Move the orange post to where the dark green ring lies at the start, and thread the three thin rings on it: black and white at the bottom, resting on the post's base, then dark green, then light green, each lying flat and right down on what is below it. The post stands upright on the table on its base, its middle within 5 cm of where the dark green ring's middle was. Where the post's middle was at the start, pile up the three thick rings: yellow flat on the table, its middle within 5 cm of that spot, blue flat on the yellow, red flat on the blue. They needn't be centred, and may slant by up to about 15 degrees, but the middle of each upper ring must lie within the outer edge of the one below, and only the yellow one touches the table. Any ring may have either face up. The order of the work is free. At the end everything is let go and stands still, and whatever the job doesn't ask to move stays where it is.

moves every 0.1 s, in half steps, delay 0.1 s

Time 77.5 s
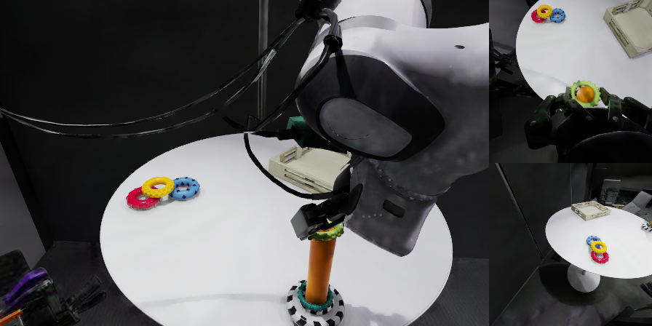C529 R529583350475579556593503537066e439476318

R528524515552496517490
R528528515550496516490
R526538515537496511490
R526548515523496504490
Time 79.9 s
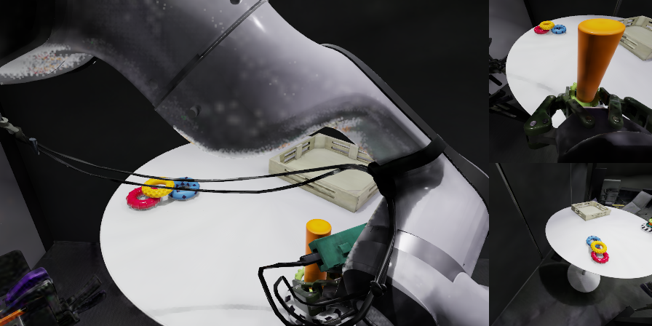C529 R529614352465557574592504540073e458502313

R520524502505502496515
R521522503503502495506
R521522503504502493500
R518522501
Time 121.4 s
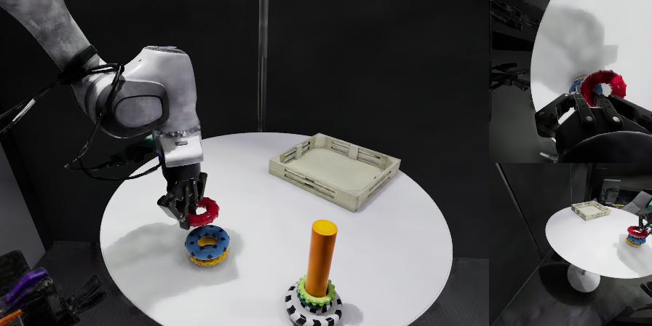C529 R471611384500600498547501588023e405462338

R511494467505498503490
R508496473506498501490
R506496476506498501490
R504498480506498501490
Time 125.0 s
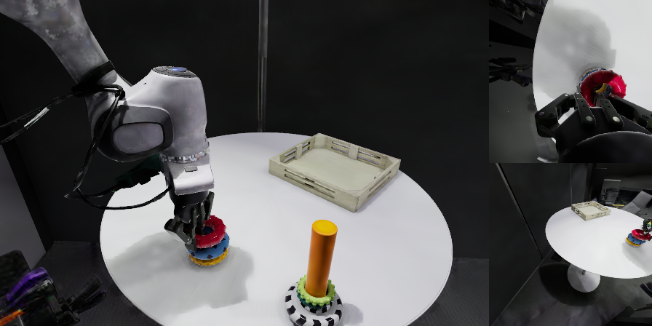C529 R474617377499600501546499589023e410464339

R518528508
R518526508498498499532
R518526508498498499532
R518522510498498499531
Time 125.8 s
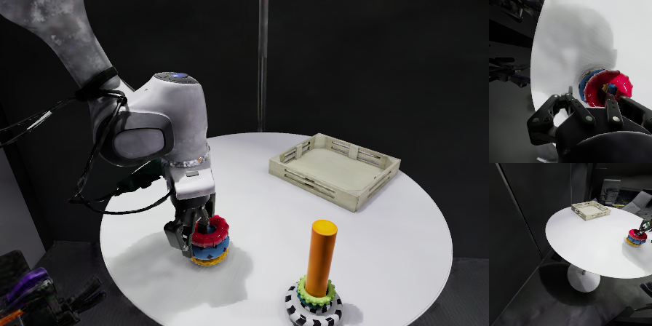C529 R474619377499600501546499589054e411466341

R515516506
R513514505
R510512503
R507508504
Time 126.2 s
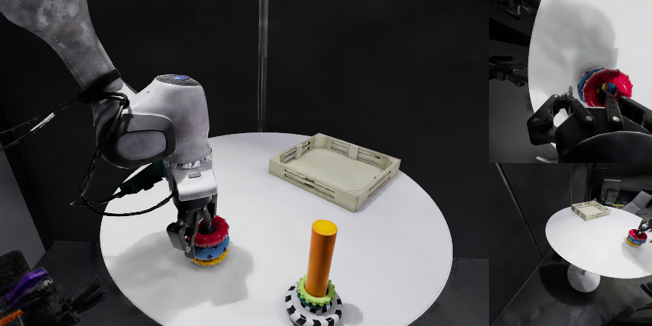C529 R475621377500600501545499589054e412466342

R504502502
hold
R498496499
R496496498
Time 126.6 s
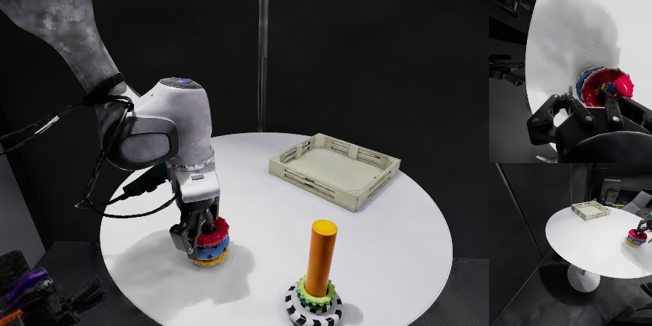C529 R476622378500600500545500589054e413468343

R496496498
R496496498
R496496500
R496496500
R496496500
R496496498
R496496498
R496496498
R496496498
R496496498
R496498498
R496498498
hold
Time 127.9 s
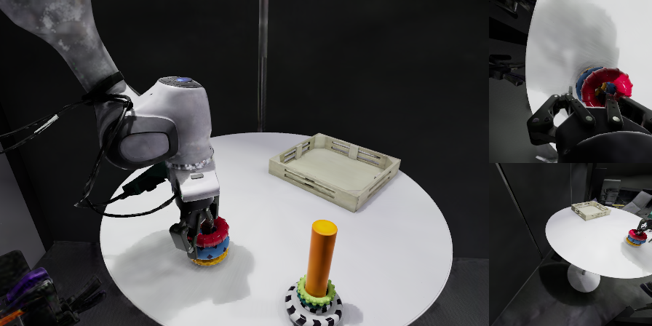C529 R476621378500600501545499589054e413467343

hold
hold
R498472504
R496444507
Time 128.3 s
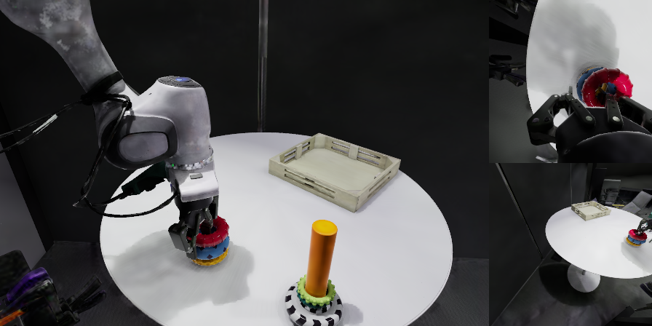C529 R476621378500600501545499589054e411466341

R487412502499500502506
R477386496497502501506
R460376482497502501518
R446376470497502501514
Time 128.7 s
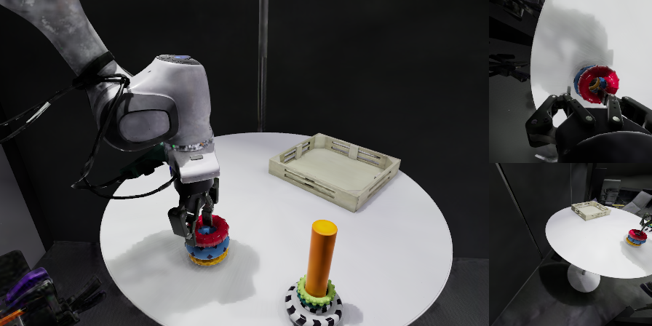C529 R476611379500600501544499590062e407462335

R437382461499502502524
R436388455499504502515
R450422466499504502513
R467452477500504500506
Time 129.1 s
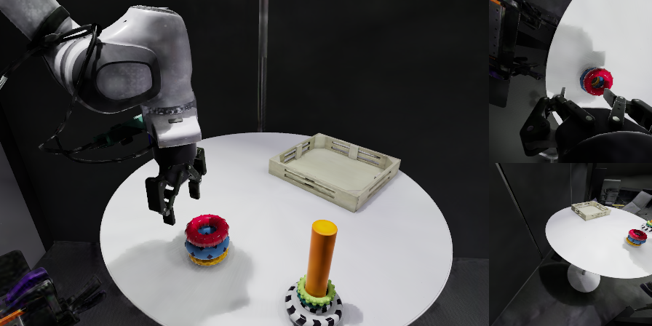C529 R469594374500600501544499590084e398455319

R483480486
R494498490
R500504491494504499500
R506504494494504499500
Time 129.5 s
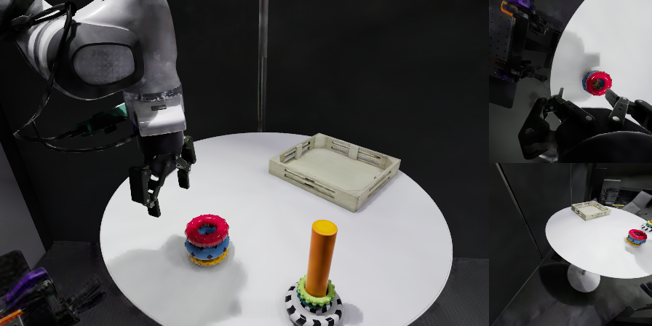C529 R466589373499600503544498590087e394453310

R505502498
R504502500
R505502503
R505500503
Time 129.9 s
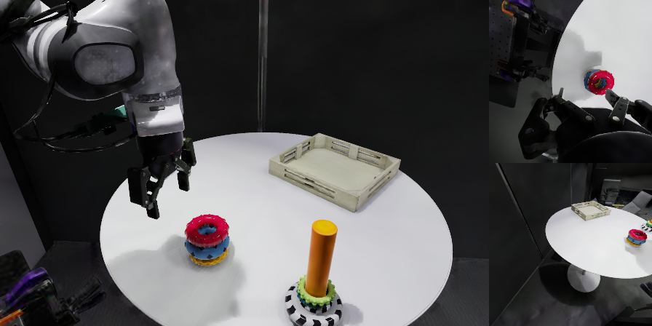C529 R466590372500600501546499589087e394453310

R507500504
R507500504
R505502503
hold
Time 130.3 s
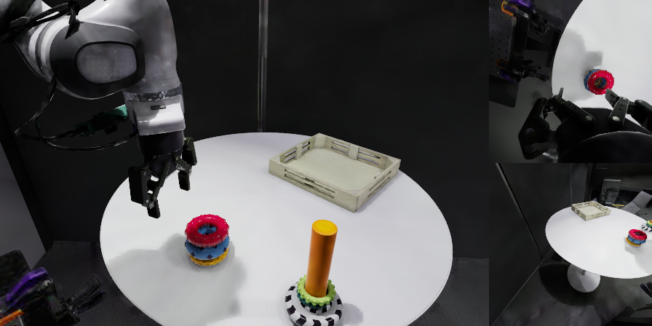C529 R466590372500600501546499589087e394453311

hold
hold
hold
hold
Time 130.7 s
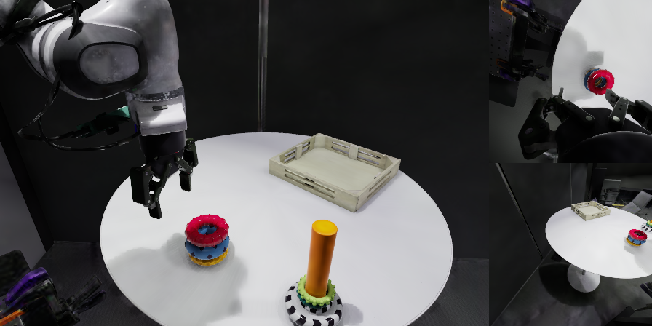C529 R466590372500600500546500589087e395453311

hold
hold
hold
hold
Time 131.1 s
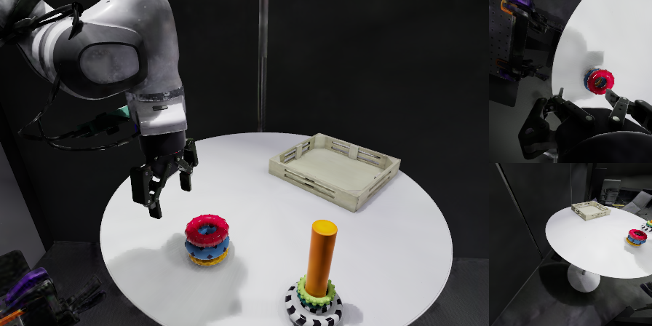C529 R466590372500600500546500589087e395453311

hold
hold
hold
hold
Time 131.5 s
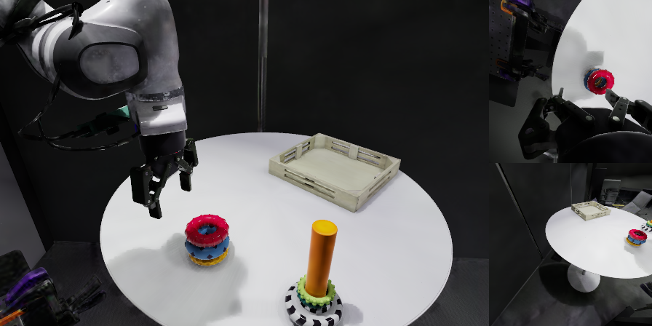C529 R466590372500600500546500589087e395453311

hold
hold
hold
hold
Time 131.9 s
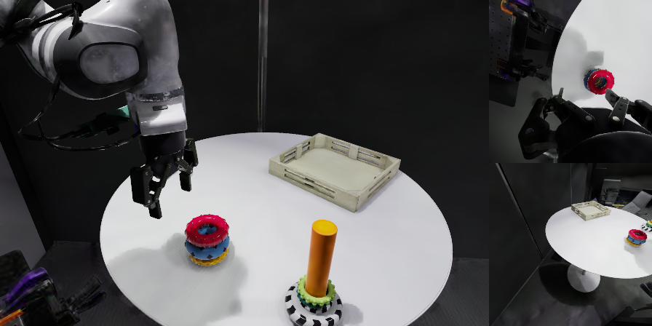C529 R466590372500600500546500589087e395453311

done
